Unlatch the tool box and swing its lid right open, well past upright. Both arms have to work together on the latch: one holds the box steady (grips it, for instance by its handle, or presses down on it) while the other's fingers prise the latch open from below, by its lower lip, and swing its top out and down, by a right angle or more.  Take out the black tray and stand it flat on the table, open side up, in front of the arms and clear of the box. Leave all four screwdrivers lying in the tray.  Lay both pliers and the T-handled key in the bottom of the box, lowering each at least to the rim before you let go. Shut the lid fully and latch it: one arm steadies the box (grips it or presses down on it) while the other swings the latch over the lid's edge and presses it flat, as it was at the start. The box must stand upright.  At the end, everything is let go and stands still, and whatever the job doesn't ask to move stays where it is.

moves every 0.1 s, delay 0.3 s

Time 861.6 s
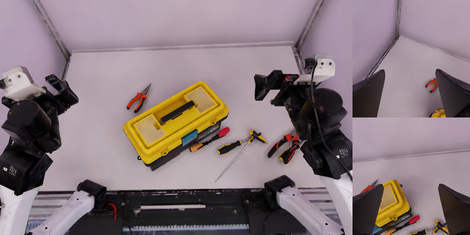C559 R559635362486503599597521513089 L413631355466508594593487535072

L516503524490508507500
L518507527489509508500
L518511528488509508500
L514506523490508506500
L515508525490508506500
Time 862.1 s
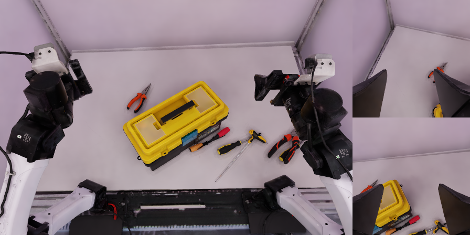C559 R559635362486503599597521513089 L421636367474522594596502526072

L515511526489509506500
L514510523490508505500
L513510524490509504500
L514513525489509504500
L512512523490509504500
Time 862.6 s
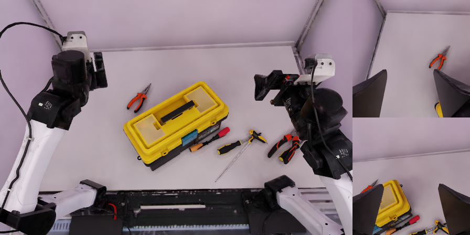C559 R559635362486503599597521513089 L429647381482540590598515513072

L514516524489509504500
L514519523489509504500
L513517522490509503500
L512520523489509502500
L511522523489509502500
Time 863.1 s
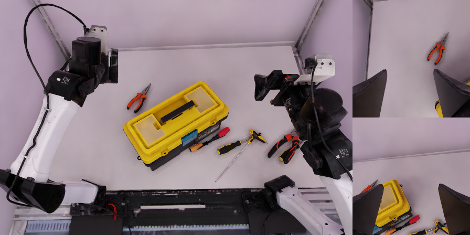C559 R559635362486503599597521513089 L434656389487554583598522501072

L511520522489509502500
L511523521489509501500
L511525520488509501500
L510525519489509500500
L510528518488509500500
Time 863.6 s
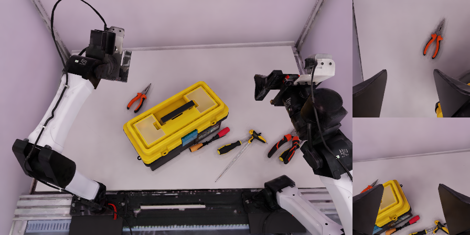C559 R559635362486503599597521513089 L439670398493569572596524487072

L510530517488509499500
L509529517488508499500
L508531515488508498500
L508532514487508498500
L508533512487509498500
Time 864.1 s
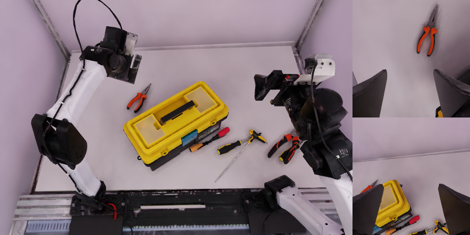C559 R559635362486503599597521513089 L444687405498583556594521472072

L508534511487509497500
L507536509487508497500
L506534507487508496500
L504522506491506496500
L503516504493505496500
